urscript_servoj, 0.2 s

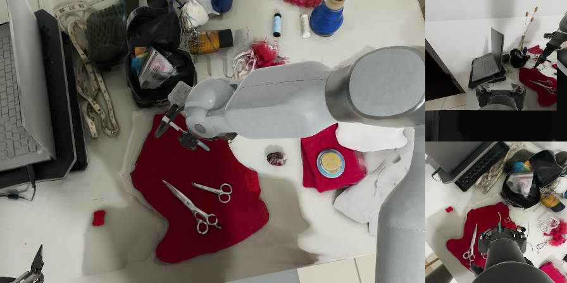R joints 43 75 -112 92 130 -29 13, 476 -18 80, 12 16 -98, 72 -69 -3, 8. L joints 117 -69 -73 -137 -23 34 32, 292 337 208, 78 -20 -59, -26 -97 -1, 89. Camera 159 -9 1215, 25 -5 -97, -18 -98 0
servoj([0.7580, 1.3123, -1.9503, 1.6083, 2.2691, -0.5136, 0.2253]) # right
rq_move(231) # right
servoj([2.0404, -1.2111, -1.2766, -2.3843, -0.4086, 0.5927, 0.5649]) # left
rq_move(0) # left

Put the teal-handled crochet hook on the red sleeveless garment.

servoj([0.7377, 1.3671, -1.9498, 1.5855, 2.3804, -0.5285, 0.3040]) # right
rq_move(253) # right
